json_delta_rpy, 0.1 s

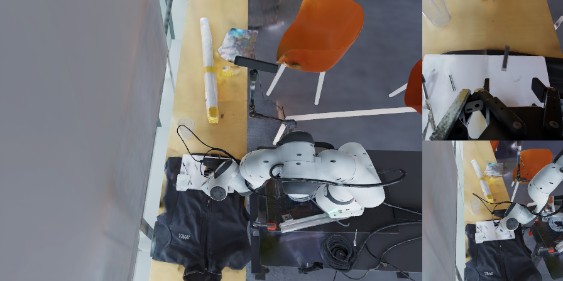R 543 -142 81, 3 -65 -76, -100 -3 -1, 70. Camera 528 464 1590, 4 -45 -89, -100 -9 0

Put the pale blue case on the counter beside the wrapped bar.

{"arm": {"position": {"x": -2.1, "y": 13.8, "z": 0.4}, "rotation": {"roll": 0.7, "pitch": 0.1, "yaw": -0.4}}}
